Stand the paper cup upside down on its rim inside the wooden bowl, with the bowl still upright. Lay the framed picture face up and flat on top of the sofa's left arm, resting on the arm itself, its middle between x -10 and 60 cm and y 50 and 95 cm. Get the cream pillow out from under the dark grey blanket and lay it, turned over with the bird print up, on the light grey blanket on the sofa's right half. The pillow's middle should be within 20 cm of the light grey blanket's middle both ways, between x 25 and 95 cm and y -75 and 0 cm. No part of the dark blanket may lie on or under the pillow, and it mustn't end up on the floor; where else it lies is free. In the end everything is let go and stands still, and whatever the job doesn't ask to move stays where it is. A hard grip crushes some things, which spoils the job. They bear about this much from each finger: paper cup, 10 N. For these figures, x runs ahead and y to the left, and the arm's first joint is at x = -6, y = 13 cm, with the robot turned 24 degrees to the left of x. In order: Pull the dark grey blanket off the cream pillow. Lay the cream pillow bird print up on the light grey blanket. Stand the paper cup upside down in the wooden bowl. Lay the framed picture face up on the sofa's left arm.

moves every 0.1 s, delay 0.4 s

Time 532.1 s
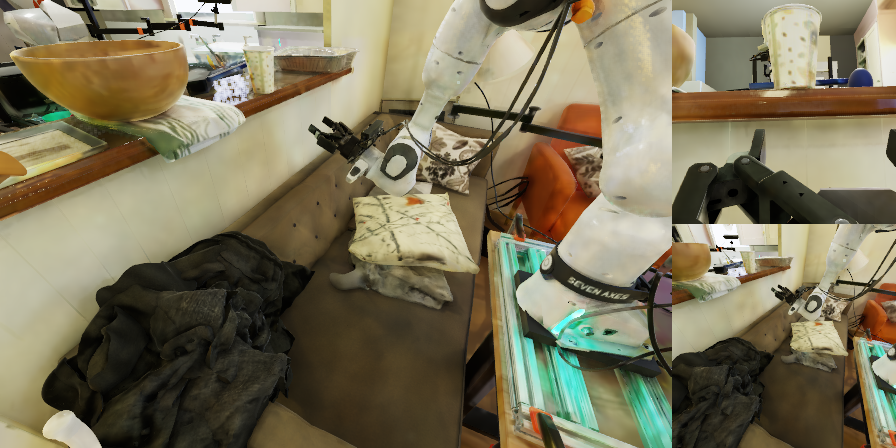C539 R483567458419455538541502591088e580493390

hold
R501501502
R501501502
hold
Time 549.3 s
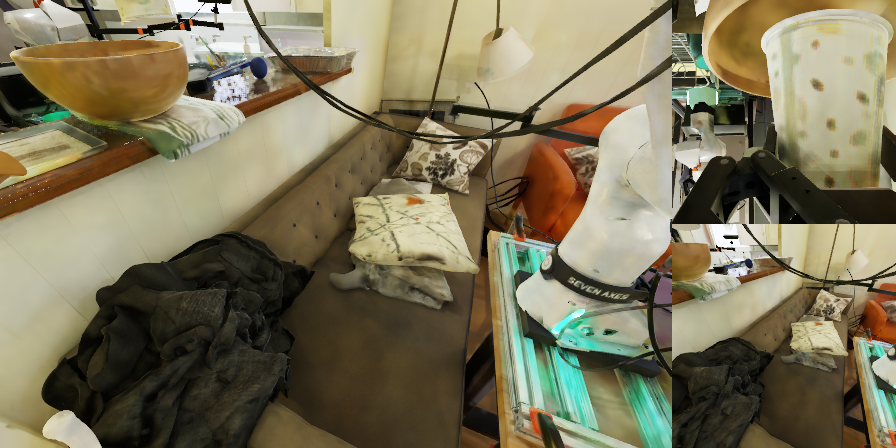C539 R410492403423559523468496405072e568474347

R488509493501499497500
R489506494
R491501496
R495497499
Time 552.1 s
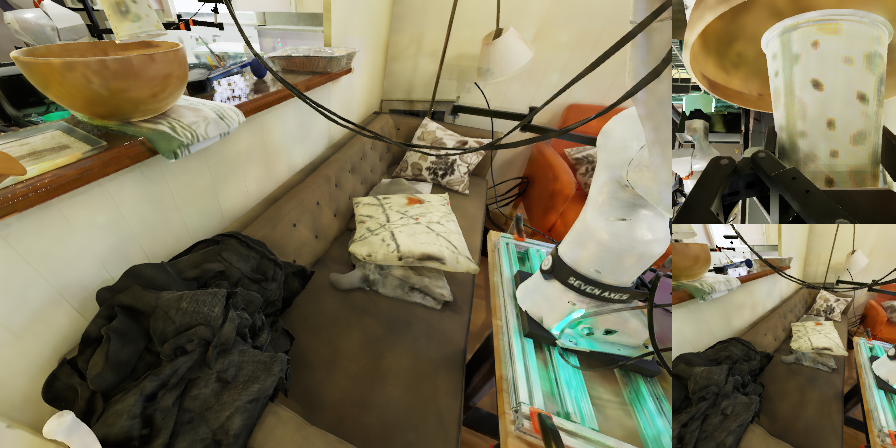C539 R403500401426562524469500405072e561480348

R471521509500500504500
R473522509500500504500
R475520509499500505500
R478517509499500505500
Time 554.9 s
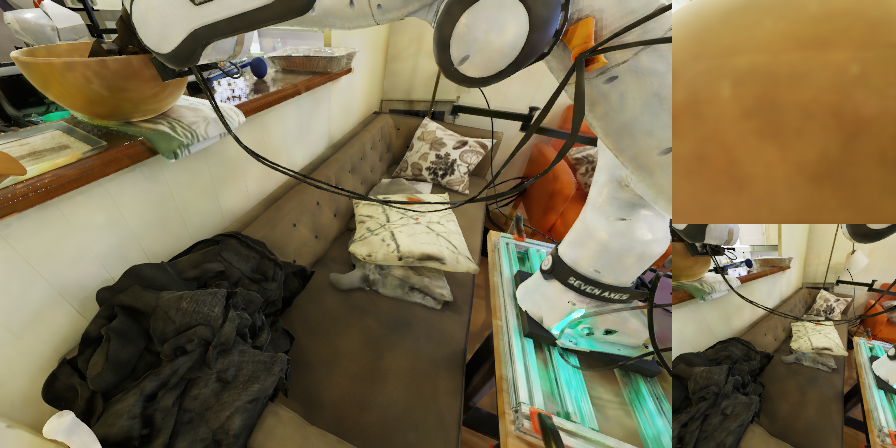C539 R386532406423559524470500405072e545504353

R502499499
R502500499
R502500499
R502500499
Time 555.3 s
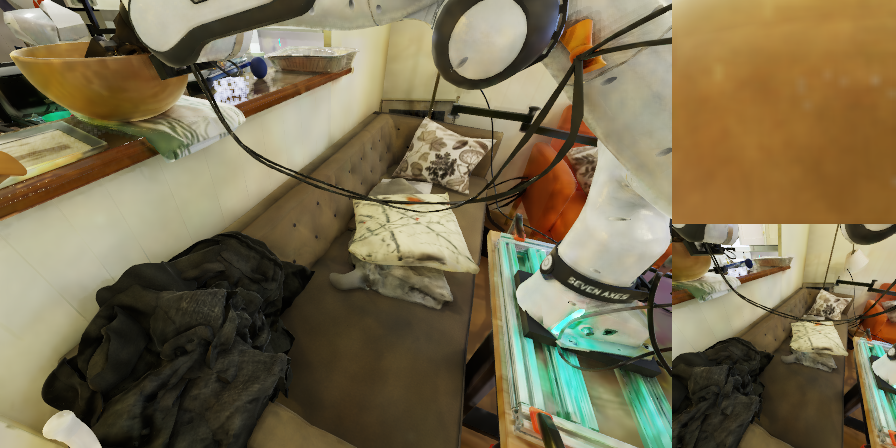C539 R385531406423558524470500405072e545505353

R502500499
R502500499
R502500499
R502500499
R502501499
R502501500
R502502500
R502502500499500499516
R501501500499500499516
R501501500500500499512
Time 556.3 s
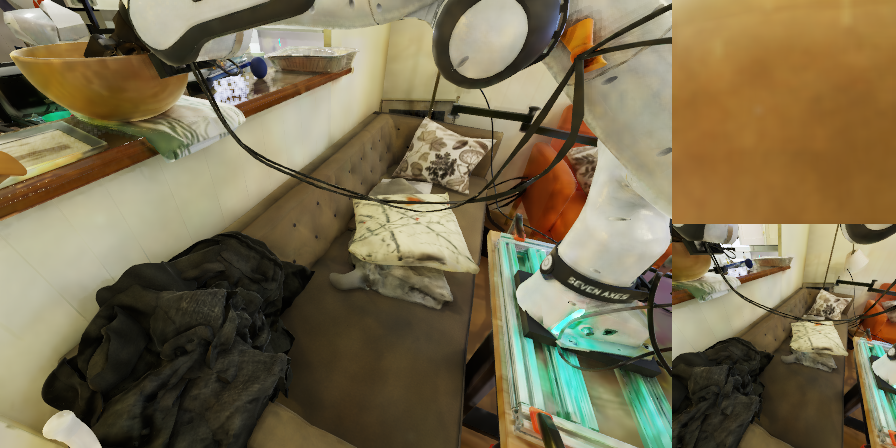C539 R385530406422558524470500405072e545505353

hold
hold
hold
hold
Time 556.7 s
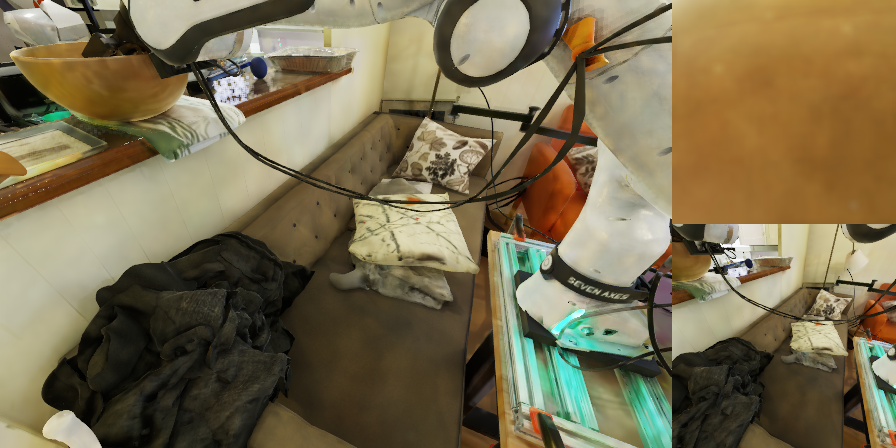C539 R385530406423559524470499405085e545504353

hold
hold
hold
hold
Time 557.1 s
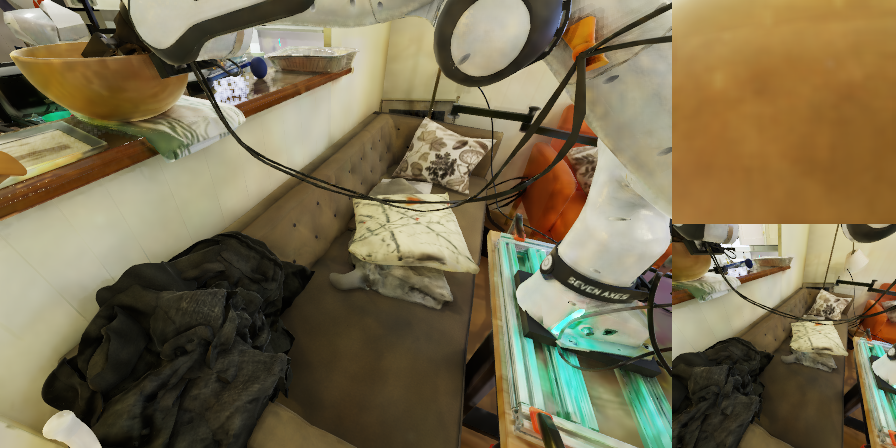C539 R386531406423559524470499405088e545504353

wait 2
R505487499
R510474497
R515462496
R519457494
R523457492
R526459491499501498500
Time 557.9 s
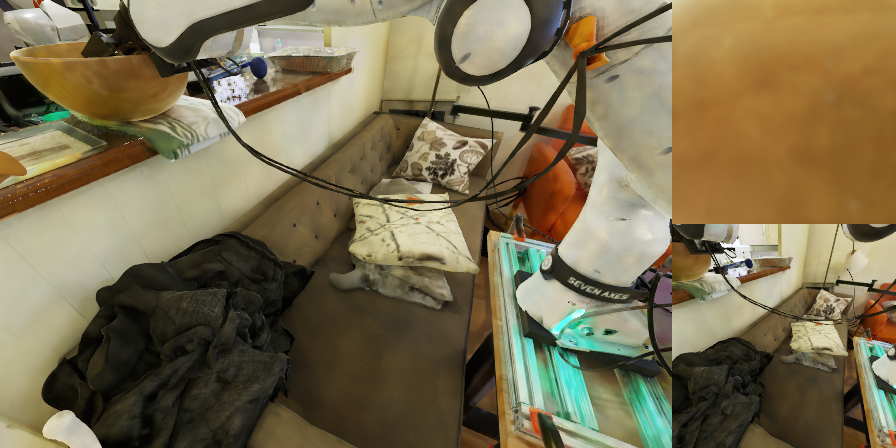C539 R386529406423559524470500405088e546503353

R532462489499501496500
R537463488498501494500
R546463486497501491500
R553463484496501489500
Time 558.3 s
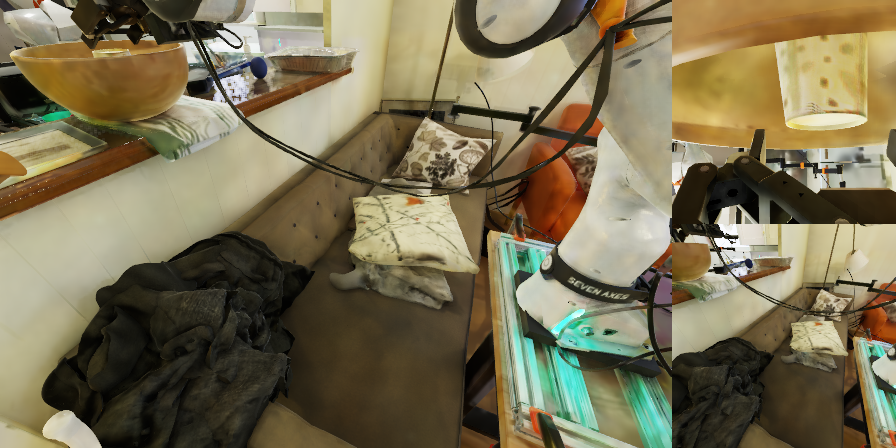C539 R390516405422558524470500404088e550495351

R558462482496501488500
R560462482496501487500
R561462482497501487500
R560463483497502488500
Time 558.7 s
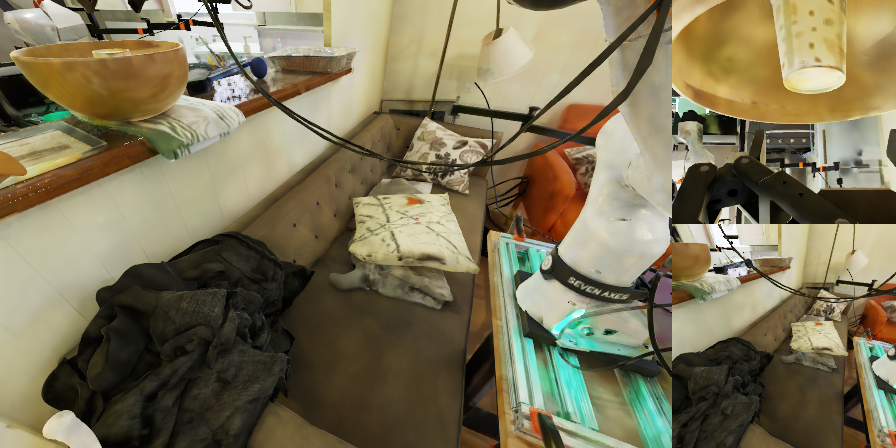C539 R399503402426563522471499404088e557485348

R541476489498502492500
R523489495499503495500
R507500500500503498500
R498507503501503499500
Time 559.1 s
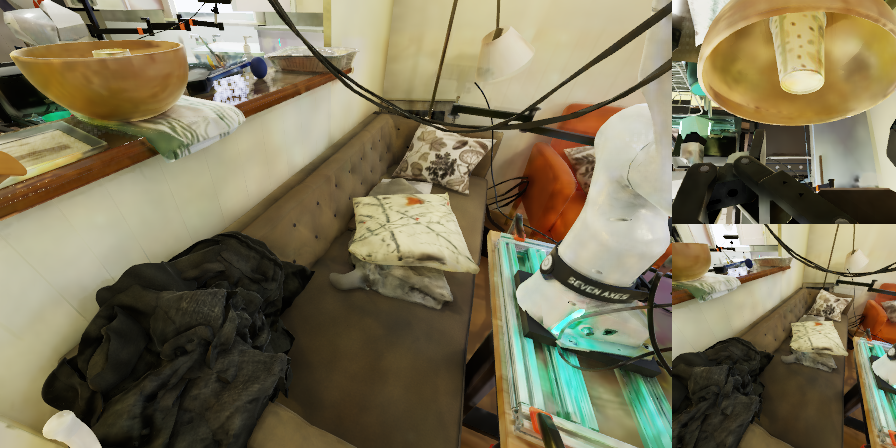C539 R416490396434573518472499404088e568474345

R495507504501503500500
R495503504502503501500
R494500503501503502500
R494498502501502502500
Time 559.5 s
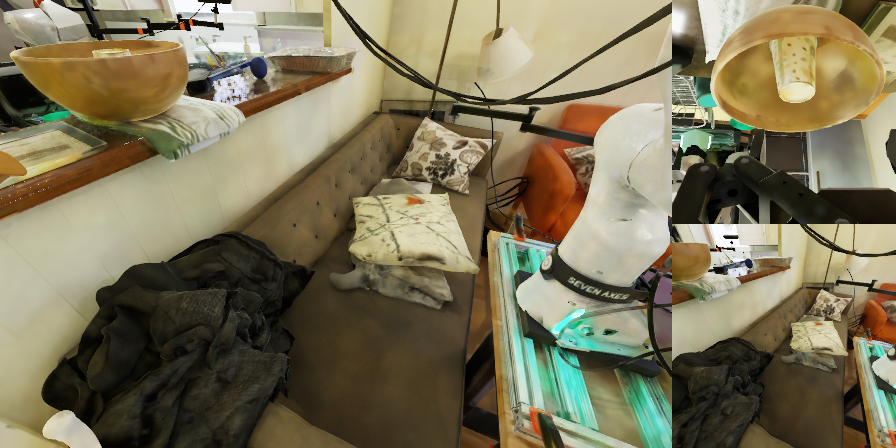C539 R425485393439577516472498404088e574469344

R494498502
R495498502
R497498502
R498498501
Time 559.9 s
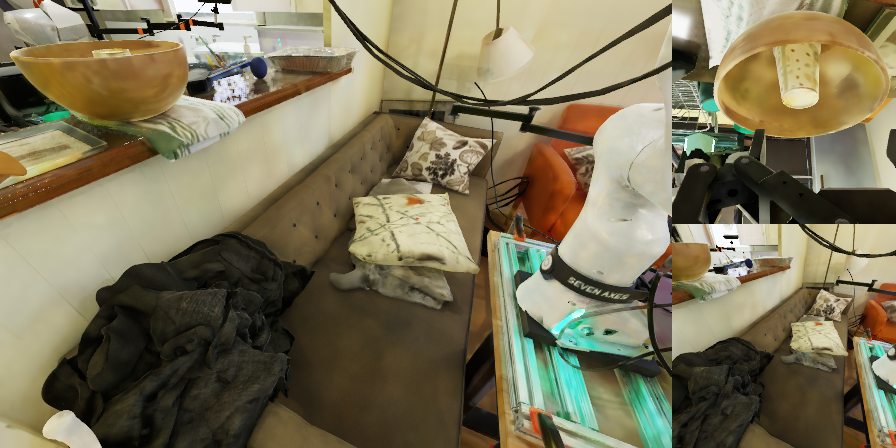C539 R425486393440578518471499404088e574469343

R498498501
R499498500
R499498500
hold
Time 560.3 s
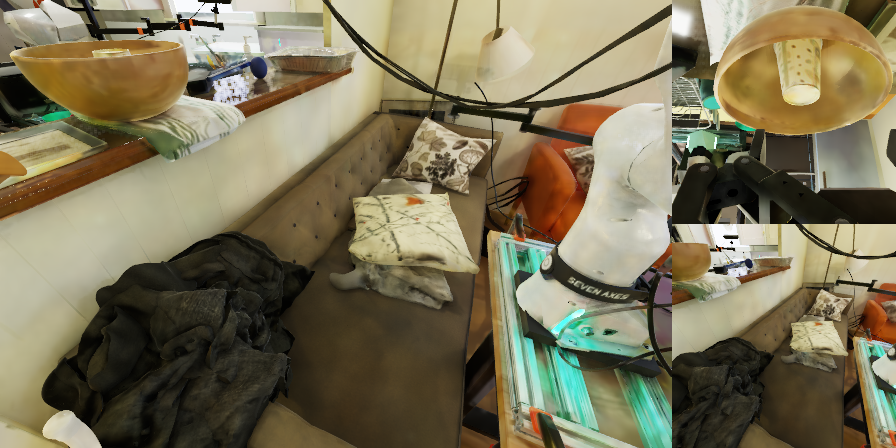C539 R425486394439577519470499405088e574470343

hold
hold
hold
hold
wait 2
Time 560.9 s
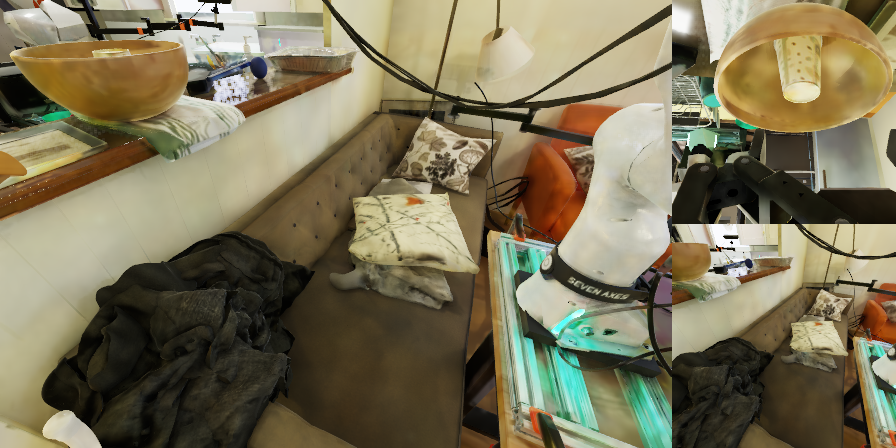C539 R424486394438577519470499405088e574470343

hold
R503508488495506503500
R505516476489511506500
R507523464486515509500
R512528457484516510500
R518530454483517510500
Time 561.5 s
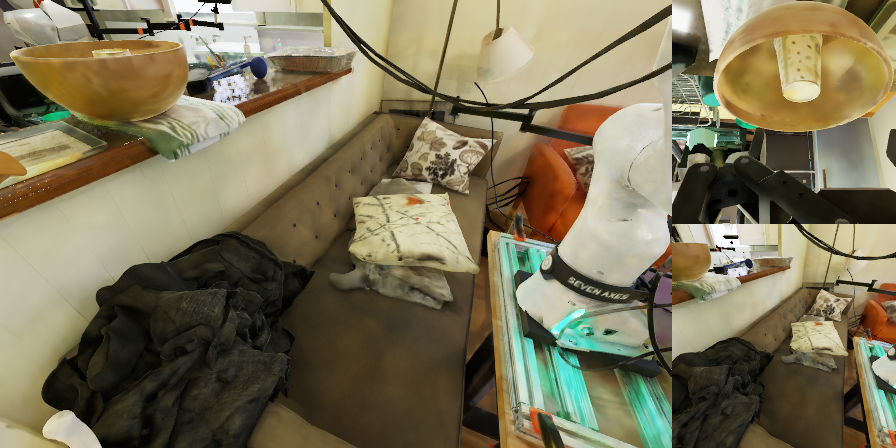C539 R424486394438576519470499405088e573470343

R523530454482517510500
R525530456481517511500
R525531457481517511500
R523532458481517510500
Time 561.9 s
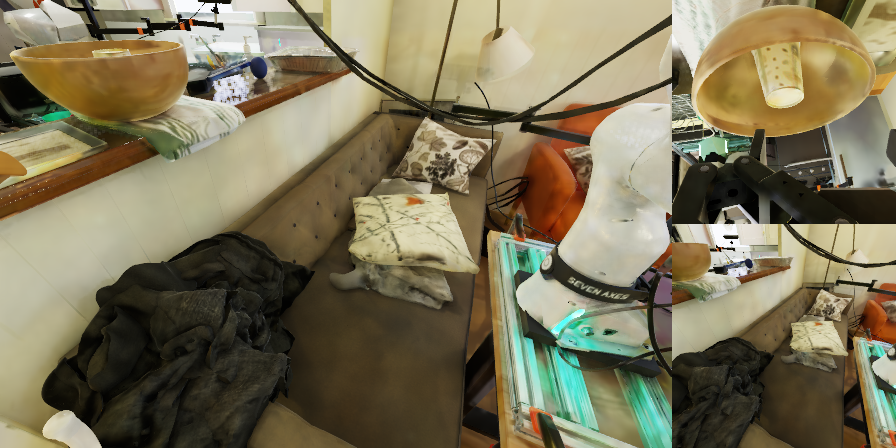C539 R421490387435574519459487410088e575468341

R521533459481517510500
R518534460480517510500
R515534461480516510500
R512535463480516510500
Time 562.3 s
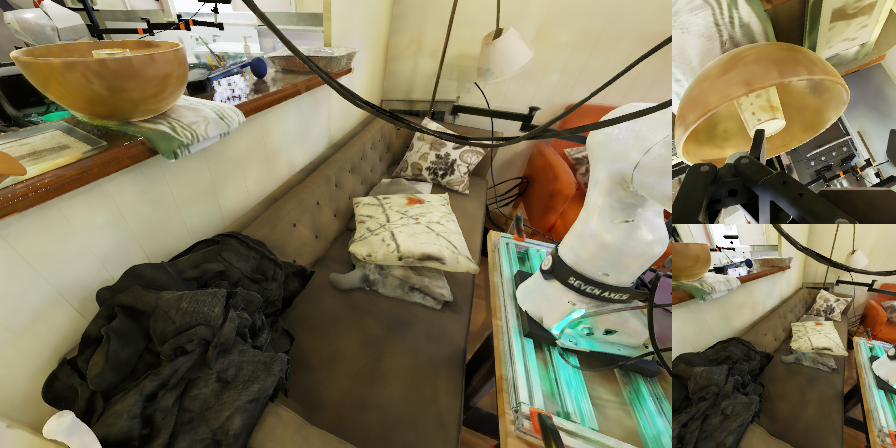C539 R422498373430569518445464425088e582464337

R510535464479516510500
R506536466479516510500
R502537467478515509500
R497539468478515509500
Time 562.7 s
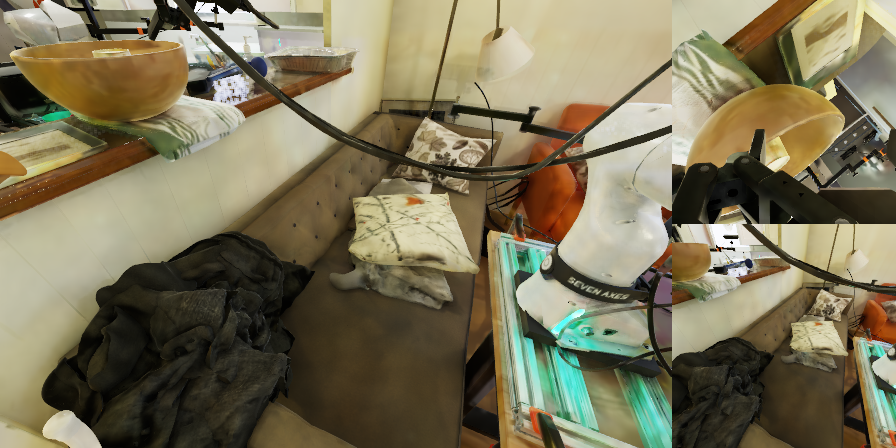C539 R422508362426565519438446444088e584463335

R493540469478515509500
R492538471479514509500
R492534474481512508500
R494529478484510507500
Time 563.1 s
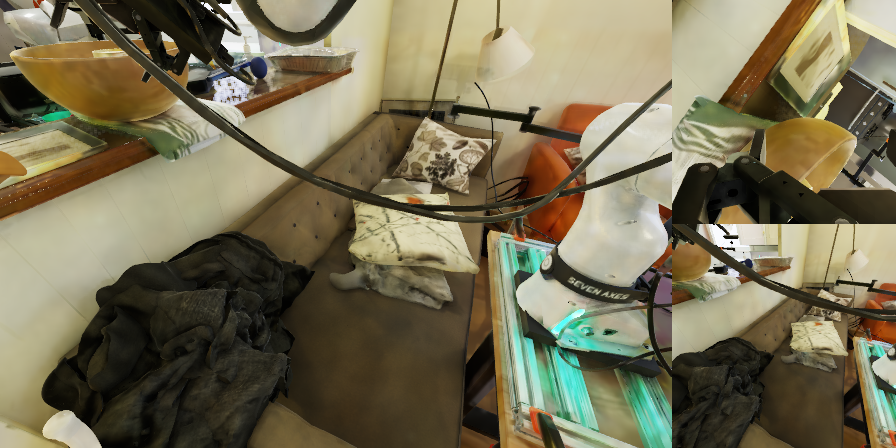C539 R421517352424562519436431467088e583464333

R497518486489507505500
R498513488490506505500
R498510490491505504500
R498509490492505504500
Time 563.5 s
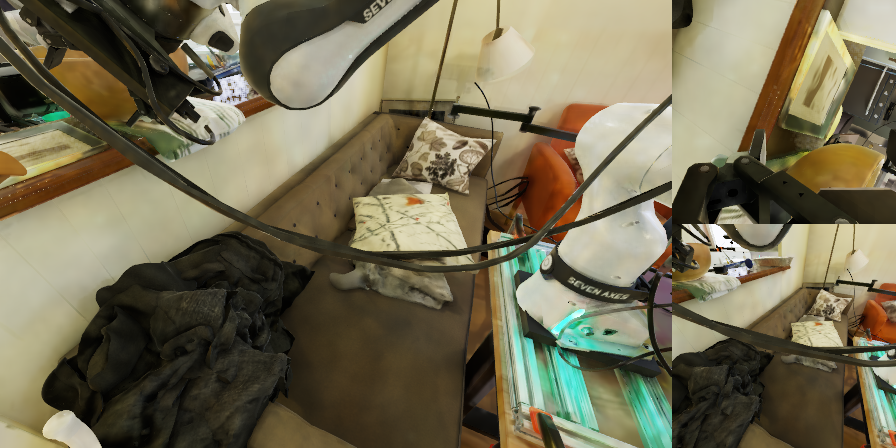C539 R418527345422559518438422488088e578466331

R497509491493504504500
R497509491494503504500
R497508492494503503500
R497508492494503503500
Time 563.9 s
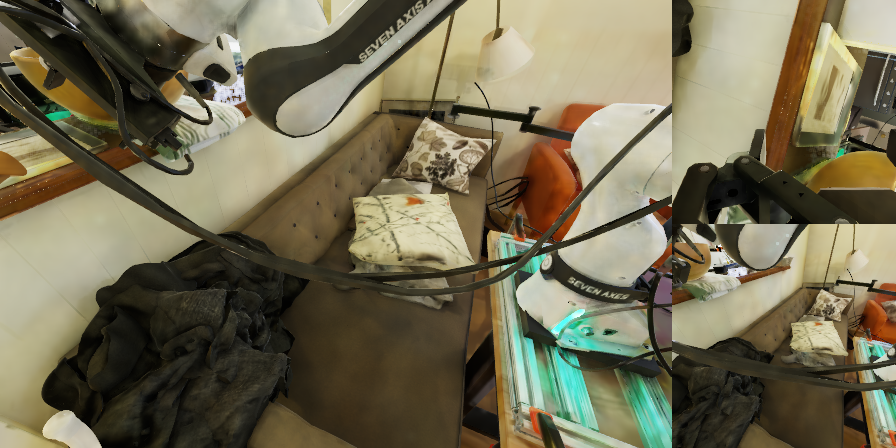C539 R416533341421558519441419501088e575468327

R497507492494503503500
R498505494495502503500
R499503496497501502500
R500502498497500502500
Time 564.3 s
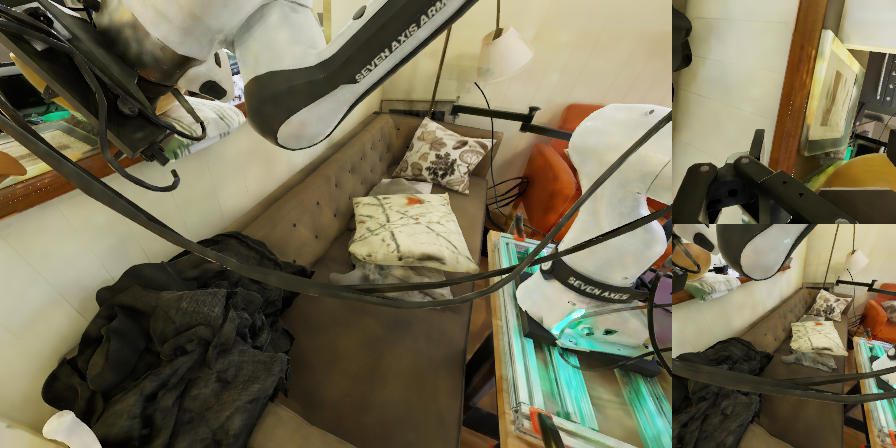C539 R415535339420557519443418507088e573469324

hold
R502500499
R502500499
R503501499
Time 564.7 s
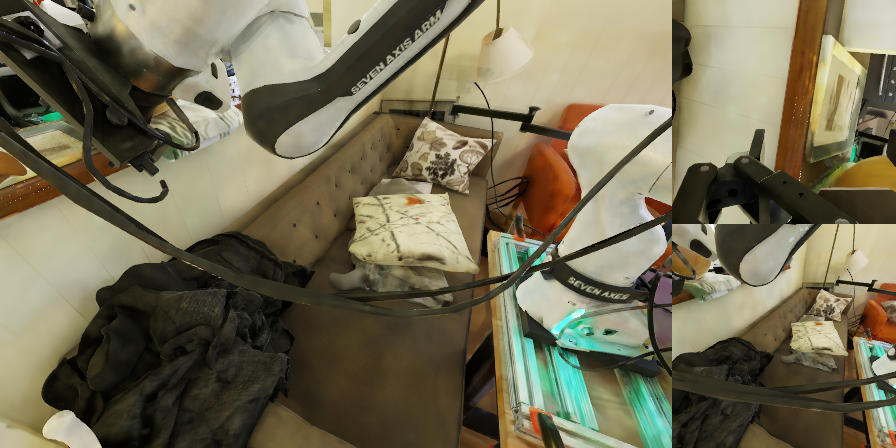C539 R414537337420556519445417511088e572471322

R503502499
R503503499
R504503499
R504502500
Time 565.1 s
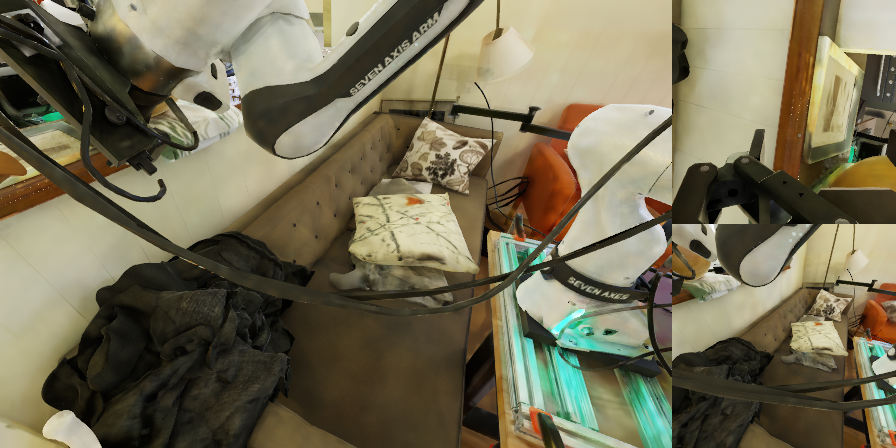C539 R414537337419556519446417512088e571471322

R503501500
R502500500
R502499499
R502499499
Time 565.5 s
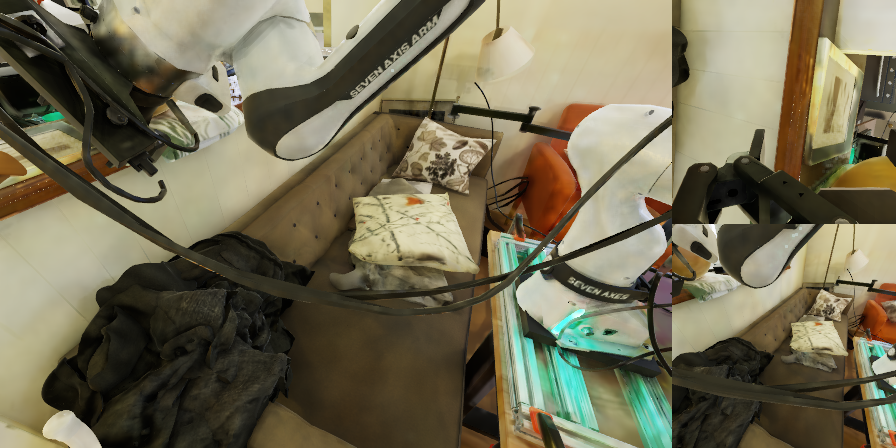C539 R414537337419555518446417513088e571471322

R502499499
R489505503500500498500
R476512507500500497500
R463519511500500495500
R463517513501500496500
R456519514502500496500
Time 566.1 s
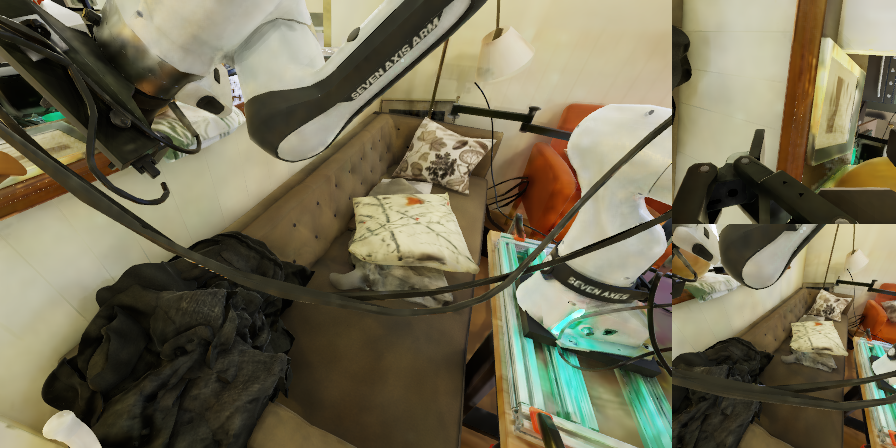C539 R414538337419556518446417513088e571471322

R451522514502500496500
R446524514502500495500
R453520512501499496500
R451521513501499496500
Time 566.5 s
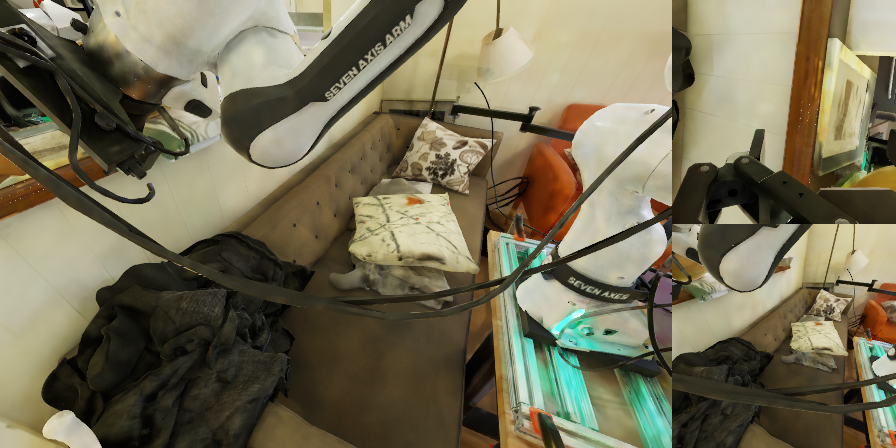C539 R409541338421559516443419515088e566474325

R451521514501499496500
R451521515501500496500
R454520514500500497500
R461521512
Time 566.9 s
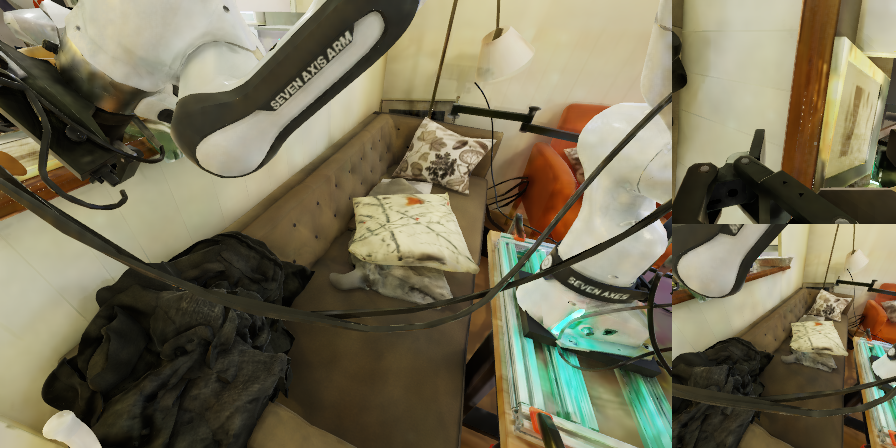C539 R399547341423562517440421515088e558482328

R468522510500499498500
R474521509
R479518508
R485515507
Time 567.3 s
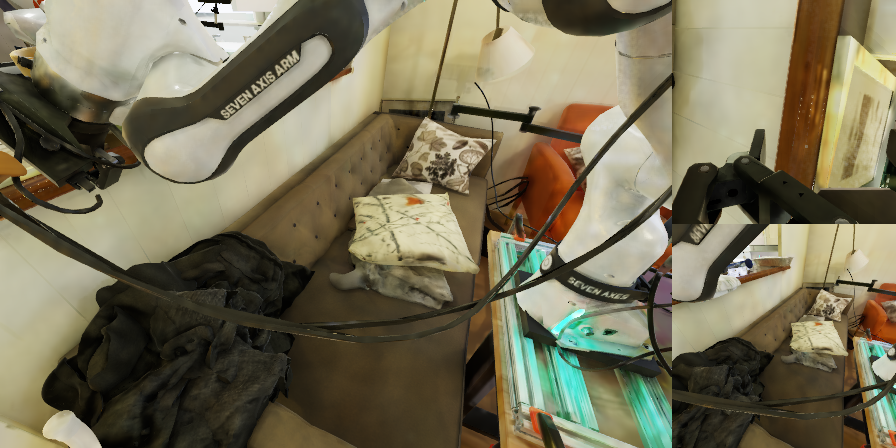C539 R390552344425564517437423515088e550491331

R490513505
R493513504
R495512504
R497513504
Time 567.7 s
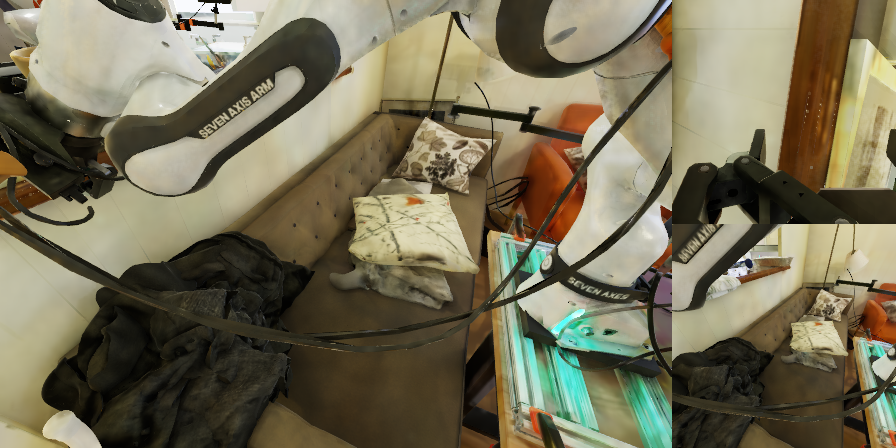C539 R385557345426565516437424515088e546497332

R496511504
R496509504
R496506504
R496505504
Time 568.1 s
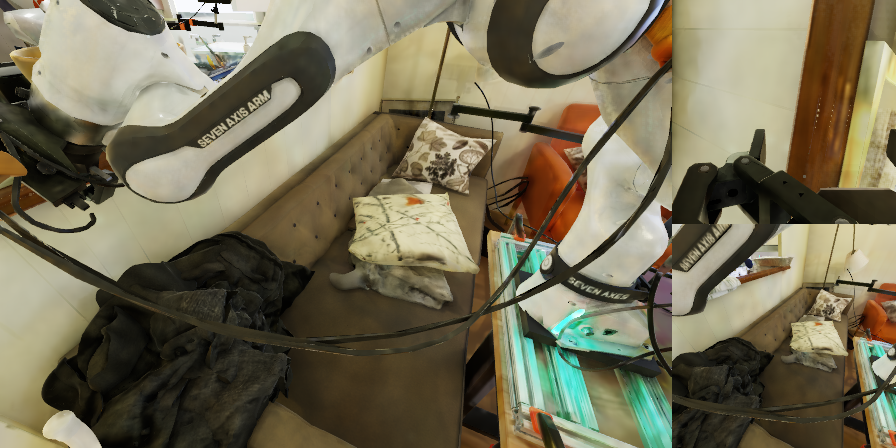C539 R384560345426565517436424515088e545499332

R496505504
R496505504
R496505504
R496505504
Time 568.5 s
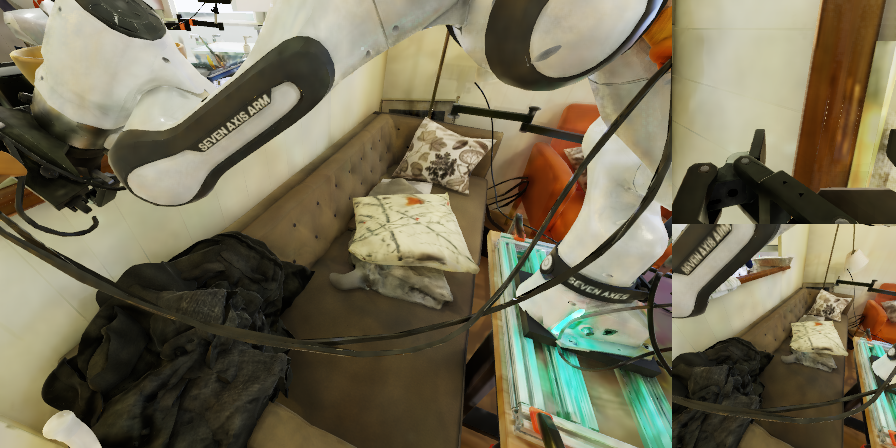C539 R384561345426566516436425515088e544500332

R496505503
R497505502
R499504501
R500504500
R501504500
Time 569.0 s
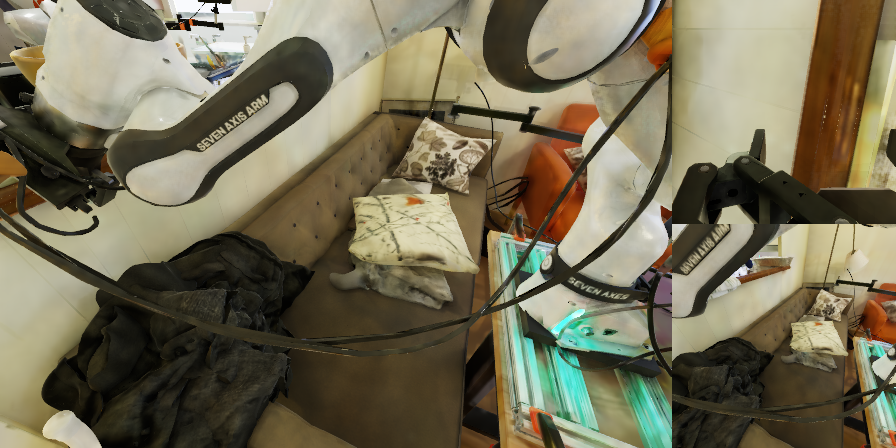C539 R384561345426565516436424514088e544500332

R502504499
R502504499
R502504499
R502504499
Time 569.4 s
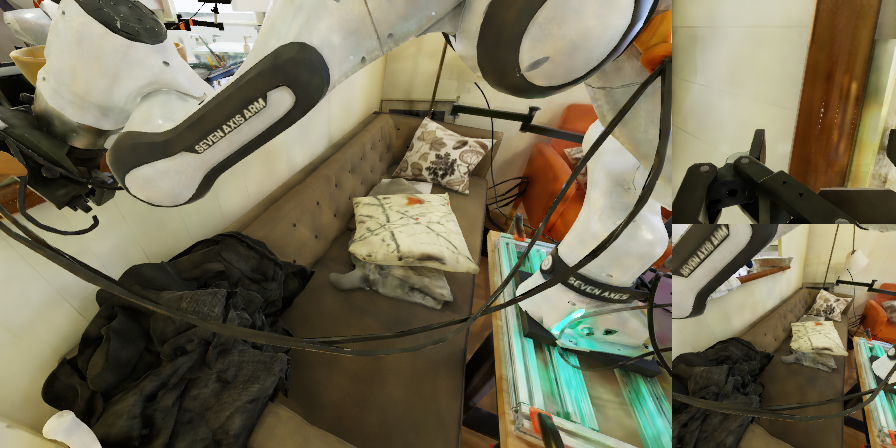C539 R383561346425565516437424514088e543501332

R502504499
R502504499
R502504499
R508504496
R514503493
R520503491
R527503488
R533503485
R537503483
R540503483499502497500
R541503483498502497500
R542502484498502497500
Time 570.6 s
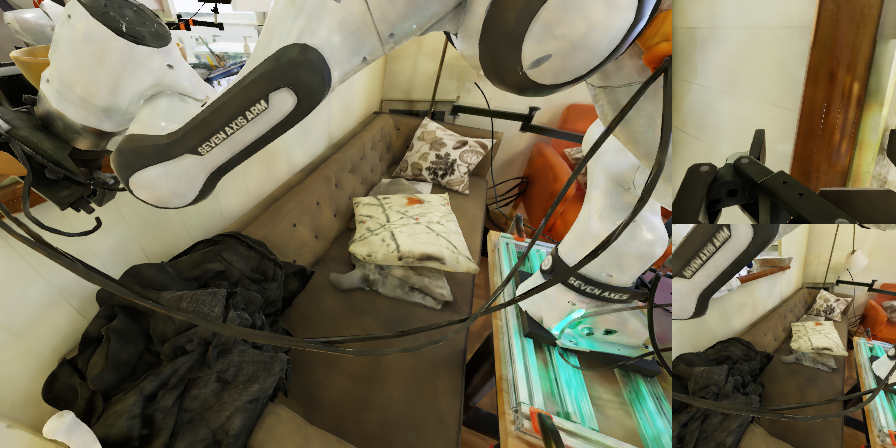C539 R384561345425564516438423513088e544500332

R542502485498502498500
R537502489499502498500
R531502493499502498500
R526502496498502498500
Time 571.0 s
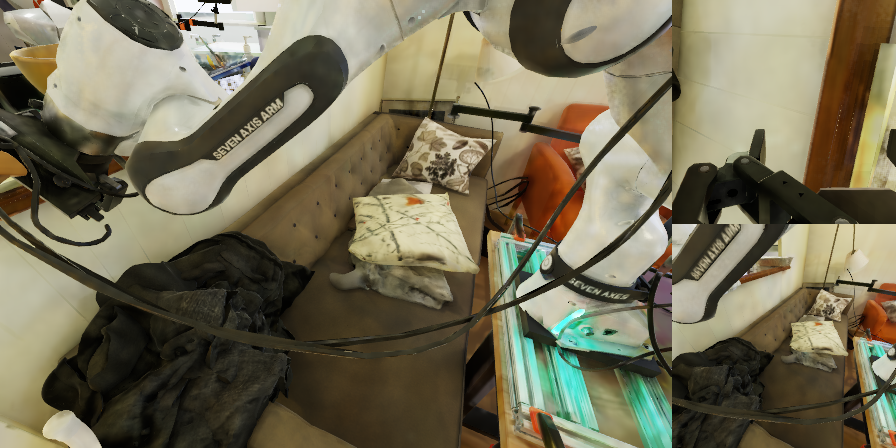C539 R388561342425564516437423512088e547496329

R521496499498502498500
R517490500
R515484501
R513478501
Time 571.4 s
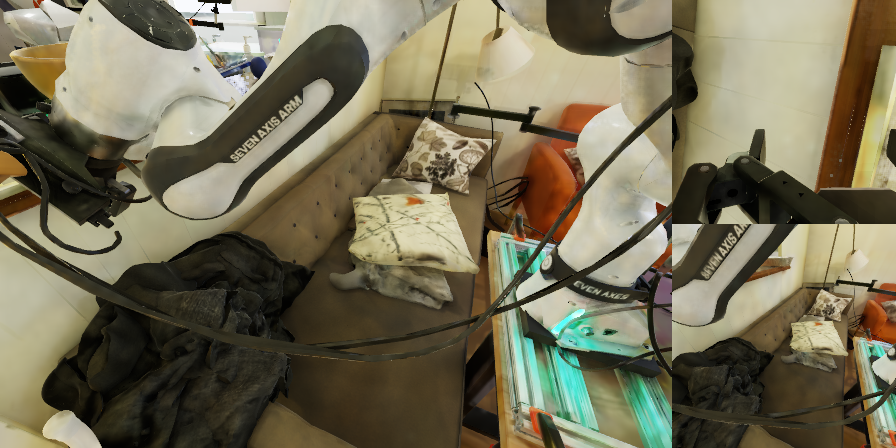C539 R393561339425565516437424512088e550491326

R512479501
R511479501
R510481500
R510483501
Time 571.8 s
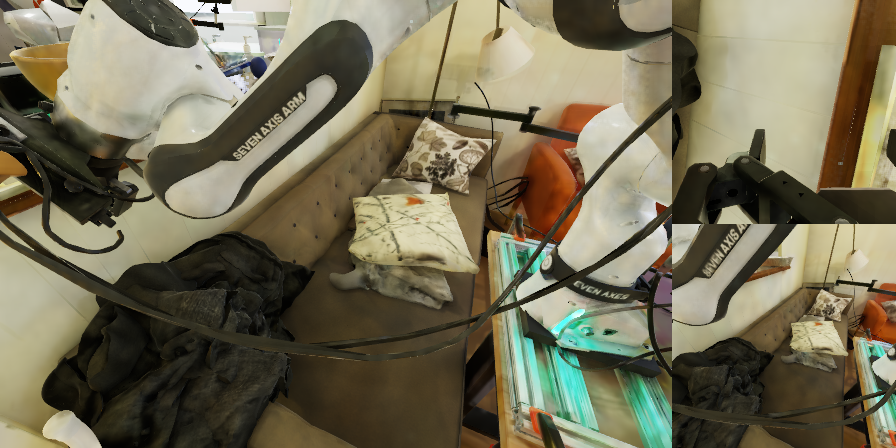C539 R394561339426565516436424513088e551490326

R510483500
R510483500
R510485500
R509489500
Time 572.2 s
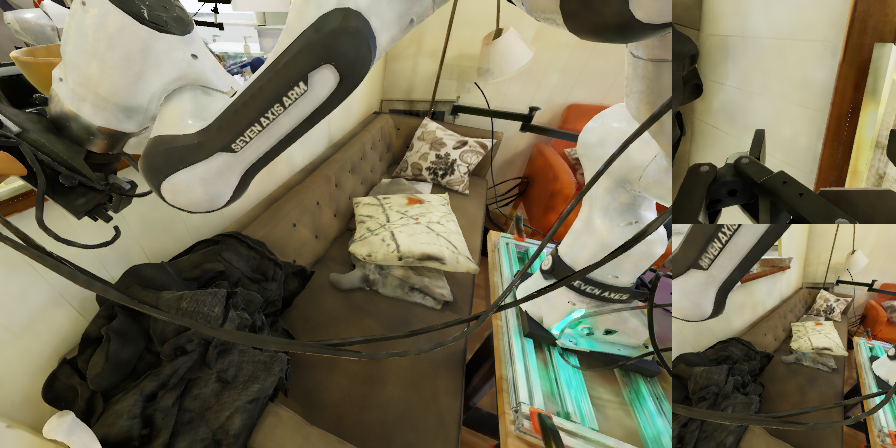C539 R395560339427566517435425513088e551489326

R507494500
R504499500
R501502500
R499503500
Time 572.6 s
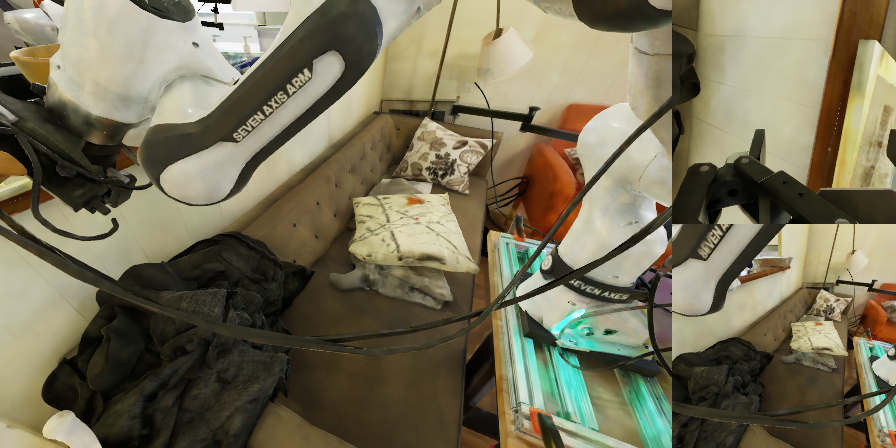C539 R396556339427566516436425514088e553487326

R497502500
R496500499
R496499499
R496499499
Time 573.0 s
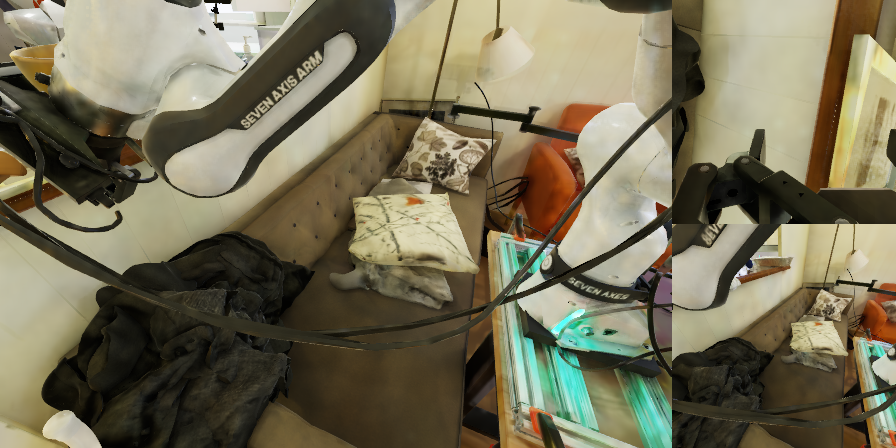C539 R398555339427567516435425515088e555485326

R496499500
R496499500
R496499500
R496499500
R493498503502500508500
R491496507504499514500
R491497509505499519500
R493501509504500521500
R494502508504500521500
R494500508503499521500
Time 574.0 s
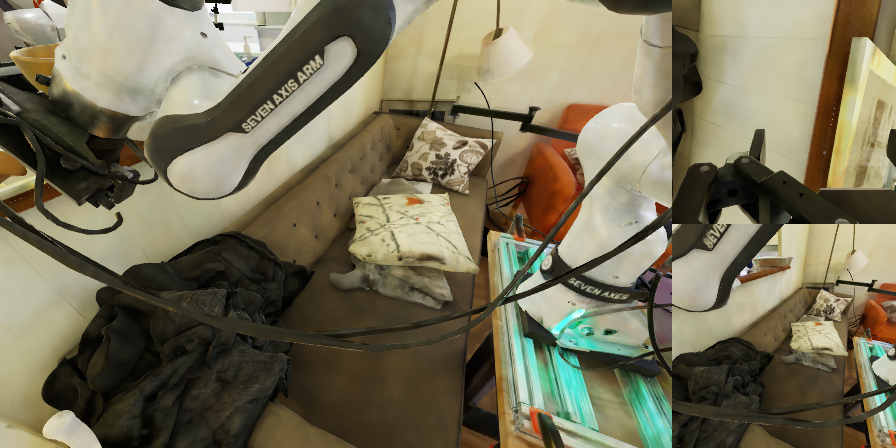C539 R398555339426566516436424514088e554485326

R492500508502500518500
R489500510502500515500
R492499509501501509500
R493497506500501506500
